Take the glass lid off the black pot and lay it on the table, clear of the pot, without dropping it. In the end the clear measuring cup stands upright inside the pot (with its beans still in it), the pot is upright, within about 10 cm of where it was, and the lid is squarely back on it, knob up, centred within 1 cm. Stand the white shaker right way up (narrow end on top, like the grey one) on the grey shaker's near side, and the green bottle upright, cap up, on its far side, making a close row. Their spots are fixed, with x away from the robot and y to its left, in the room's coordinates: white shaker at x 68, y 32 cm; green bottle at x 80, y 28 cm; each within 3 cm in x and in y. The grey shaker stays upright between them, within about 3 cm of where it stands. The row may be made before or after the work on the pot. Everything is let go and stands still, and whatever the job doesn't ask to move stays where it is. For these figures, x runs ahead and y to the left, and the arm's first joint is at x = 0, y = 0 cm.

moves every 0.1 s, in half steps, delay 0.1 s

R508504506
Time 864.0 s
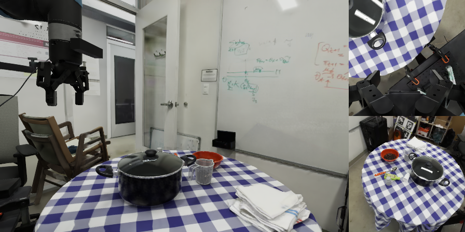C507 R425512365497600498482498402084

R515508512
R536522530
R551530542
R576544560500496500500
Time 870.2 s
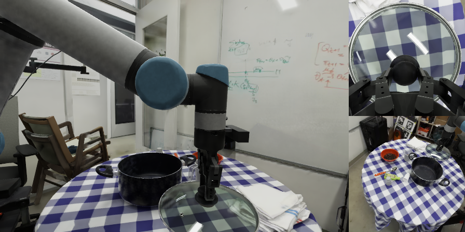C507 R520566351500600500508500400043

R504578499
R502544499
R502526499
R502508499
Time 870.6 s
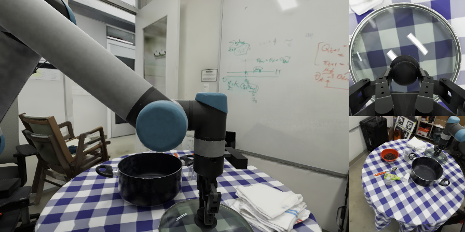C507 R520579351500600500509500400043

R502502499
hold
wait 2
R502504499
R500510500
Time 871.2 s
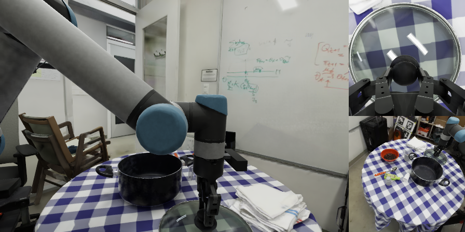C507 R521580351500600500509500400043

R500510500
R500504500
R502500499500500500519
R502500499500500500519
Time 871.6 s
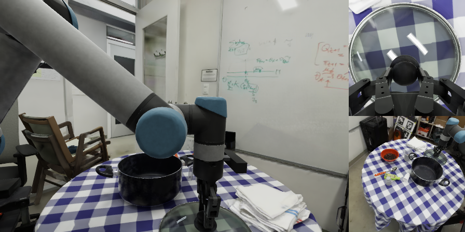C507 R520581351500600500509500400043

R500494500500500500519
R500486500500500500514
R500460500
R502438499
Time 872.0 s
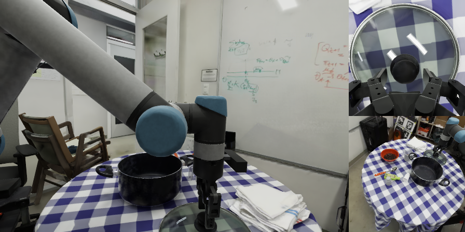C507 R520580351500600500509500400062

R503414509502496499500
R507404521502492499500
R515412554504482501500
R520426580504474501500
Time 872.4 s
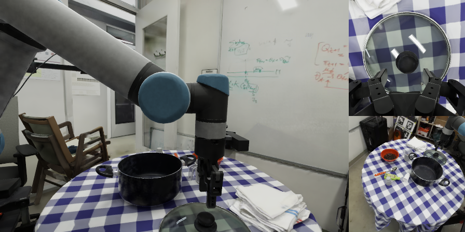C507 R521566353499600500512501401061

R529458617507462502500
R533480635507454502500
R538498650508454504474
R536500651508456504474
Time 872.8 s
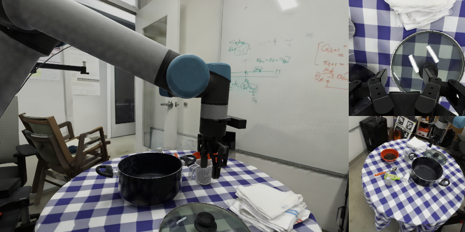C507 R527558374498600504535504406061

R536502651505468502475
R535502649505474502488
R531502629503488501500
R527502612503494501500
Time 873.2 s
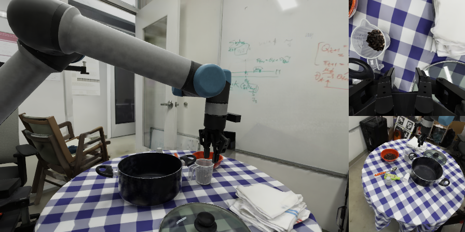C507 R533558400496600507552508415035

R516504577
R510504554
R502504523
R500502511
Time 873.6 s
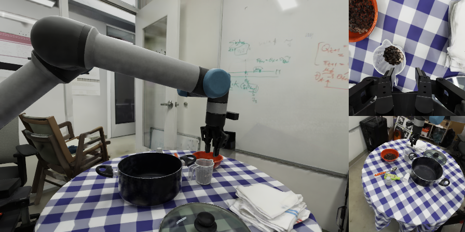C507 R537558414496600507554509416035

R499502503
hold
R498504501
R496504501
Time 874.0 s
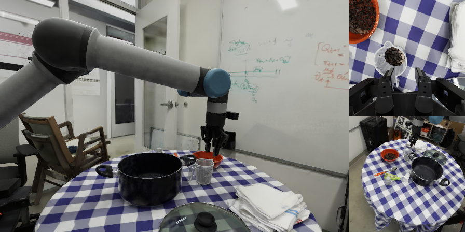C507 R537558414496600507554509416035

hold
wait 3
R500508500
R501518502
R501542502
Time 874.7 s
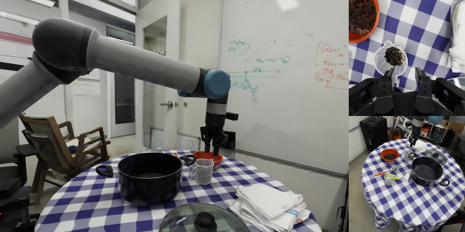C507 R537559414495600507554509416035

R501560504500504500500
R501574504
R501574504500506500500
R501556502
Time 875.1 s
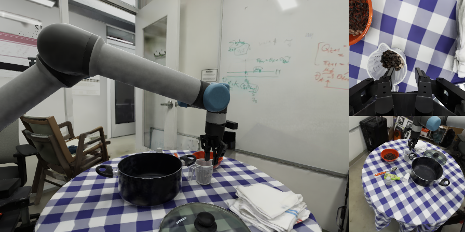C507 R537569415496600508552509415035

R501538502
R501518502500500500479
R499510503500500500479
R498504501500500500480
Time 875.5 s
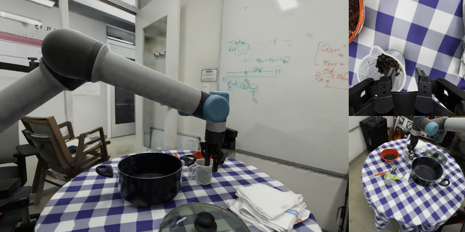C507 R537576415496600508551509414028

R498502501500500500494
hold
hold
hold
R500498500500500500485
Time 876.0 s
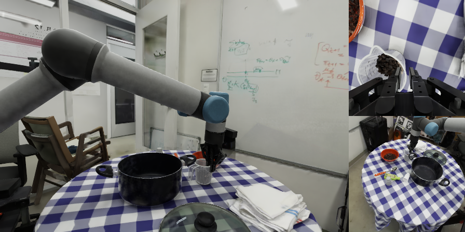C507 R537576415496600508551509414015

R500498500500500500485
R502498499500498500485
R504496501
R515494501500488500500
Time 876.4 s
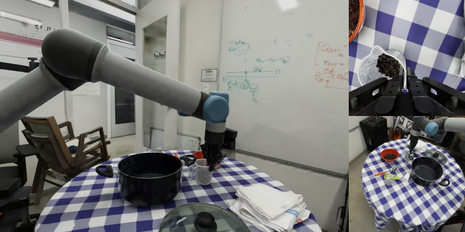C507 R537576415495600508551509415004

R524494502500480500500
R532482499500470500496
R532470495498468501496
R523438481498472501496
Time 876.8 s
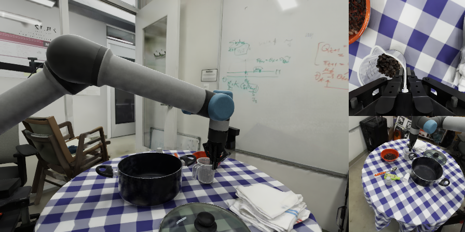C507 R541574416494600507562509422004

R513418470498478501496
R497388455500488500496
R490370448
R473366446
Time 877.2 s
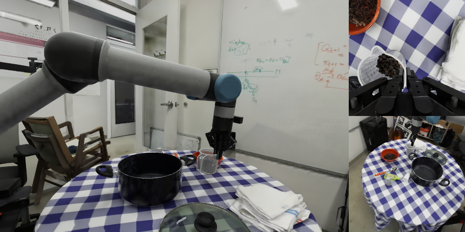C507 R542559411493600506571509430004

R460378446
R433408447
R414430448
R383462452
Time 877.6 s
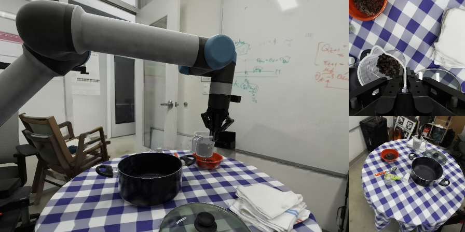C507 R533540402493600506571509431004

R371476454
R365496459
R370502461
R384530477
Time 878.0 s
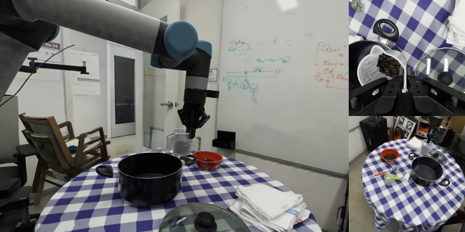C507 R510538394493600506571509431004

R399550489
R421584511
R433602521
R449614531
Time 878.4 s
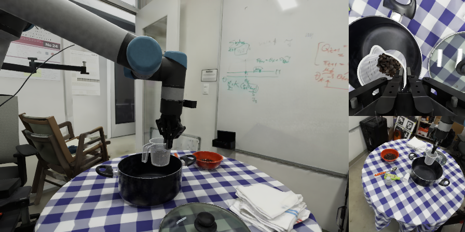C507 R492549393493600506571509431004

R457614528
R471594521
R478576516
R490546508
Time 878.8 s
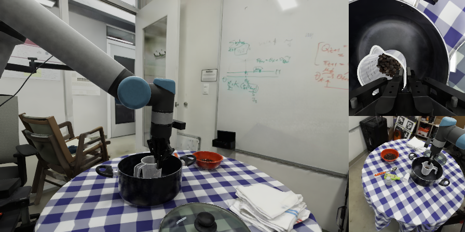C507 R485568398494600506571509431004

R495530504
R500510500
R500504500
hold
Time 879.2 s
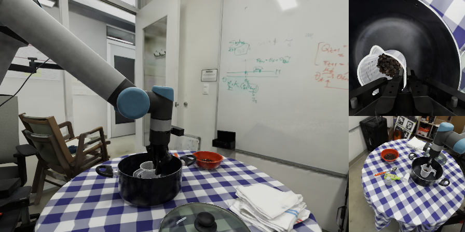C507 R484573399494600506571509431004

hold
R500504500
R500508500
R500508500
R500506500
R500502500500500500526
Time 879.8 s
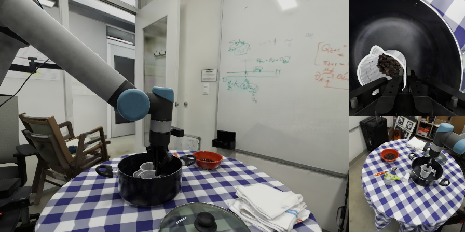C507 R484574399494600506571509431004

R500502500500500500526
R500494500500500500526
R499488498500500500515
R501468497
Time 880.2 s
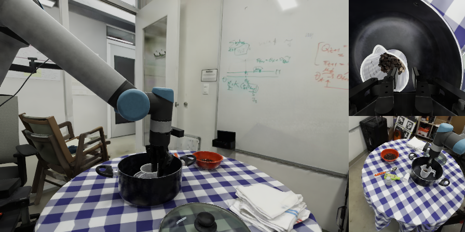C507 R484574399493600506571509431027

R505450496
R521430488
R534426477499496498500
R562434459498492494500
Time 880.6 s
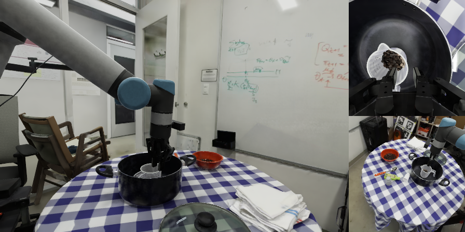C507 R485566398493600506572509431029

R580448444495488493500
R606470427495488493500
R617486416494486494500
R612502403495486493540
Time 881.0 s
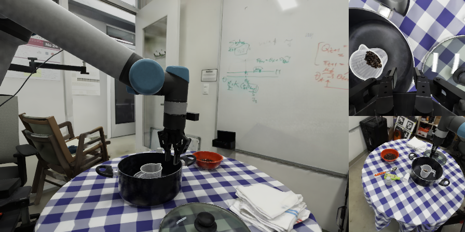C507 R500558388496600503576505436029

R599508397494488494540
R575520387497492497540
R559526379497494497529
R533528384499496498517
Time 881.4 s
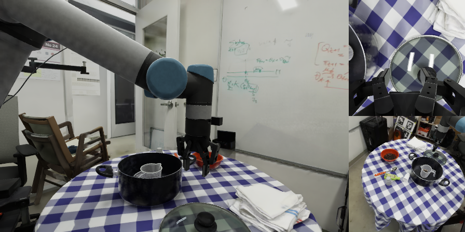C507 R517560369499600500581501441058

R521528397499498498506
R509522429
R506516451
R503506478
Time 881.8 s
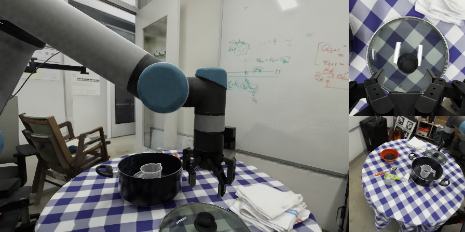C507 R520564353500600500581500442070

R502504487
R501502496
hold
hold
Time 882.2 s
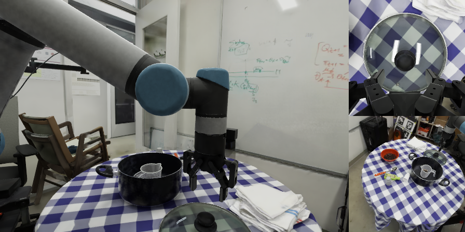C507 R521565351500600500581500442070

hold
R500508500
R500516500
R500540500
R501556497
R501568497
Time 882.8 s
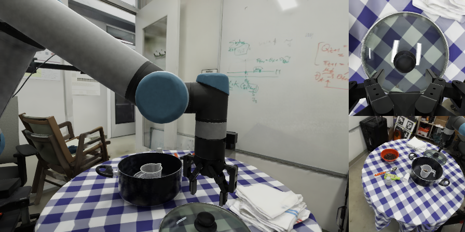C507 R521569351500600500581500442070

R501568497
R500552500
R500534500
R500514500500500500483
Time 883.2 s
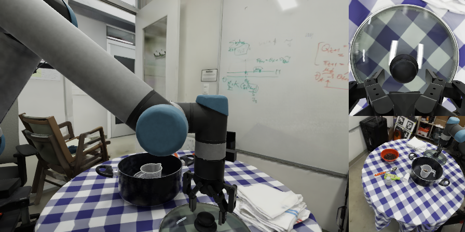C507 R521580350500600500581500442070

R500506500500500500483
R498502501500500500483
hold
hold
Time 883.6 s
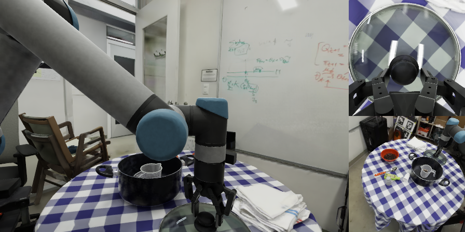C507 R521582350500600500581500442053

hold
hold
R500498500500500500460
R500496500500500500460
R500492500500500500460
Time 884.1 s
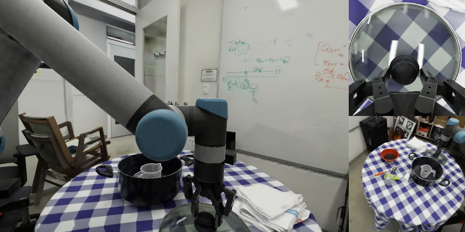C507 R521582350500600500581500442048

R502486499500500500460
R502460499500500500460
R504434499500500500460
R504398499
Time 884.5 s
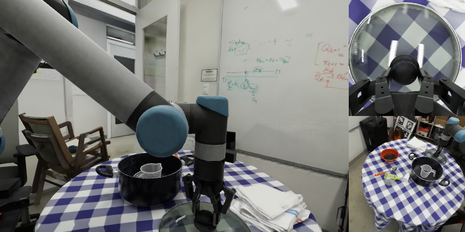C507 R520579350499600500581501442043

R504376501
R497366510
R490370519
R468398543
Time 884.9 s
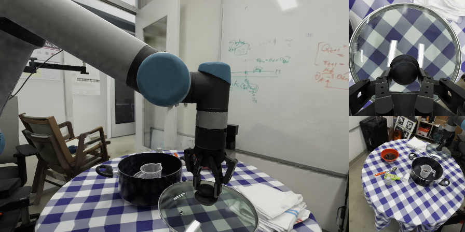C507 R520559351498600500581501442043

R454420563
R432456590
R421474602
R411490614
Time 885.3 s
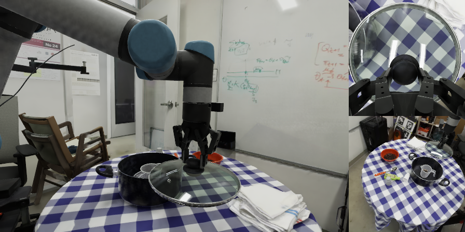C507 R511548363499600500581501442043

R411490614
R410496617
R411498614
R414506611
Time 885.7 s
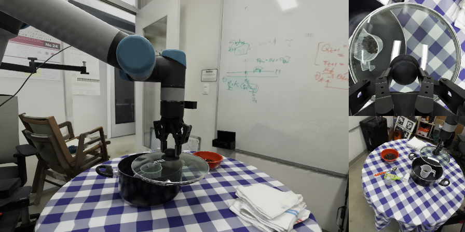C507 R494548384499600500581501442043

R418512605
R433516587
R446514570
R470510540
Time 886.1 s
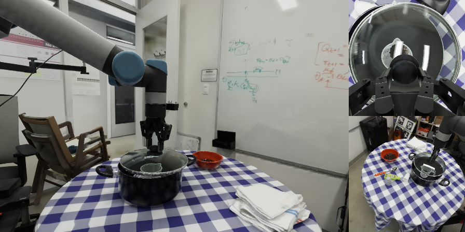C507 R480551401499600500581501442043

R483508523
R496502508
R499498504
hold
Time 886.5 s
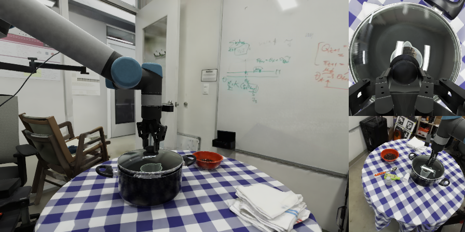C507 R477553405499600500581501442043

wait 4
R501506502
R500514500
R500518500
R498518501
R498512501
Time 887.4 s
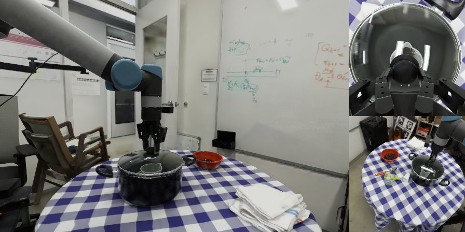C507 R477555405500600500581500442043

R497508499
R499504498500500500519
R500504500500500500519
R500494500500500500519
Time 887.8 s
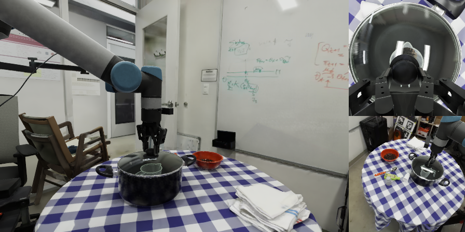C507 R477556405500600500581500442045

R500486500500500500514
R499472515
R501462532
R503454569503498497500
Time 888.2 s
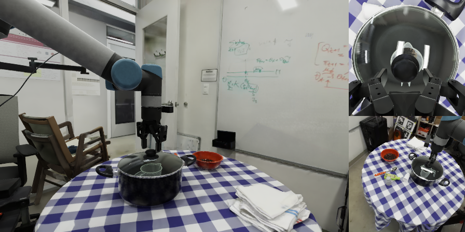C507 R477553407500600500581500442061

R505456594507498495500
R505474628518492490500
R506490642524490485500
R505526640529486481481
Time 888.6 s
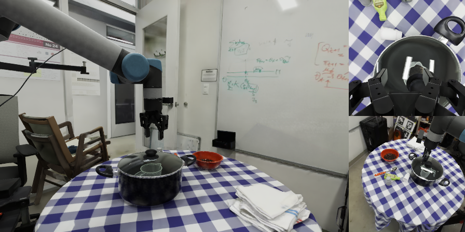C507 R478546425504600507583500444061

R505552630529488481481
R504594607519492487481
R502614597511496494495
R501618576
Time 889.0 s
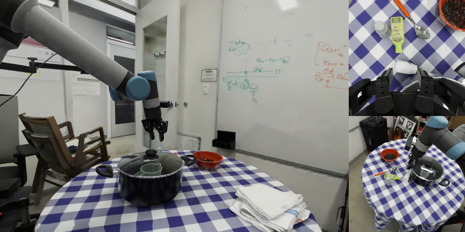C507 R479557447514596523587500450042

R502604565
R500572542
R500550530
R500522511
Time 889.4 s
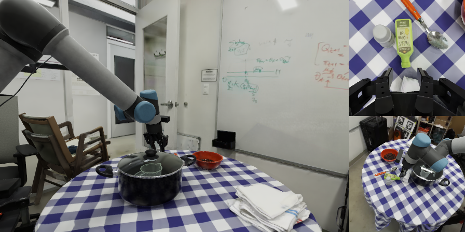C507 R479574458513596524587500450042

R500512506
R500502500
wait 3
R504510501502498499494
R505518502503496497494
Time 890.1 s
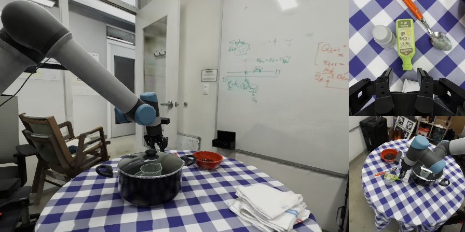C507 R479576459514596524587500450042

R508538504507492495494
R510552505507492495500
R511564507508492497500
R510562509506494498500
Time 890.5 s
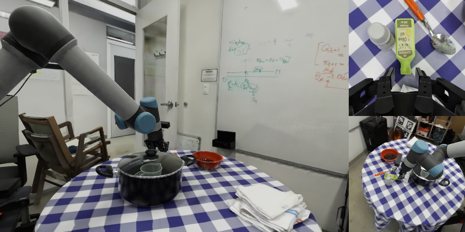C507 R481582460515595528589499454036

R505548507
R501532504
R500514500500500500492
R500506500500500500492
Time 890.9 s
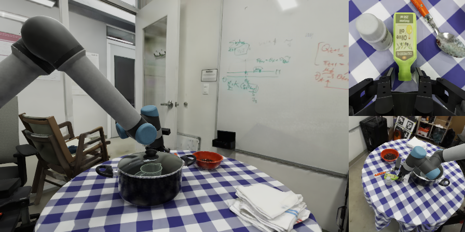C507 R482590461515594530590500456036

R500502500500500500492
hold
hold
hold
R500500500500500500472
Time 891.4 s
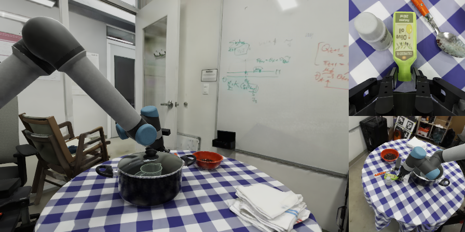C507 R482590461515594530590500456028

R500500500500500500472
R500494500501502502472
R499486498499502503480
R499458496500508511481
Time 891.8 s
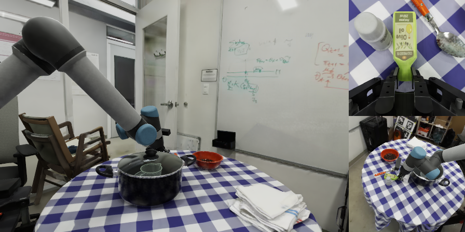C507 R482590461515594530590500456019

R499432496497514516481
R499390498497526529490
R499368498494532538490
R501354502496542548490
